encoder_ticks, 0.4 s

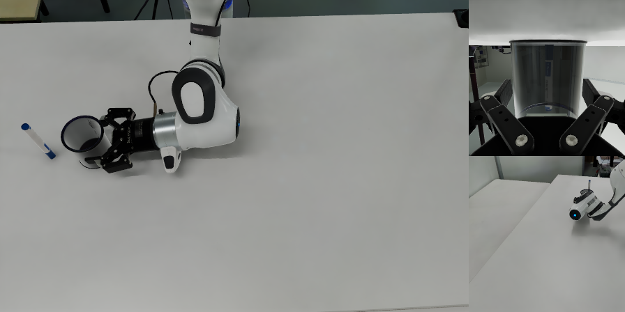R joints 13 41 -13 -98 -78 105 -44, 665 -216 53, 8 -98 -19, 100 8 0, 89. Camera 1066 116 852, -43 0 -90, -3 100 2
2201,2512,1903,934,1163,3241,1552,89

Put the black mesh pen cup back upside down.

2194,2512,1898,928,1153,3254,1557,90
